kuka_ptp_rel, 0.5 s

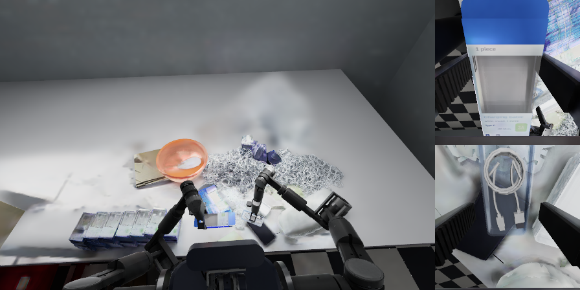R joints -40 72 37 -82 50 105 -16, 455 -218 53, -5 -2 -100, 89 -45 -3, 73. L joints -118 -111 140 -107 -21 130 -154, 388 62 181, -2 -17 -98, 100 -8 0, 69. Camera -88 20 1280, 67 -3 -74, -6 -100 -1

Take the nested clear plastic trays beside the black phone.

R: PTP_REL {A1 -0.87, A2 -0.02, A3 -0.32, A4 0.17, A5 -0.67, A6 -1.25, A7 -0.02}
R: GRIP(74.8)
L: GRIP(62.9)
